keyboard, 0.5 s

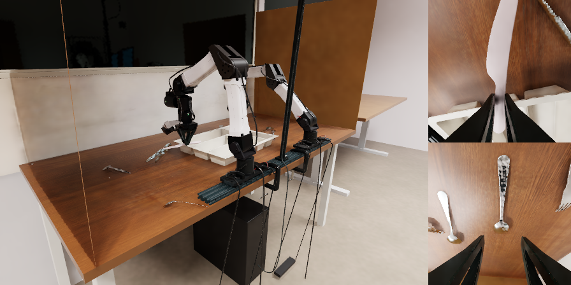R 162 326 1553, 10 98 14, -80 -1 59, 49. L -120 338 1033, 1 100 -1, -54 1 84, 14. Camera 428, 0 31 95, 100 0 0

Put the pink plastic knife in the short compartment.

L> d50 r3 w37 e13 x14
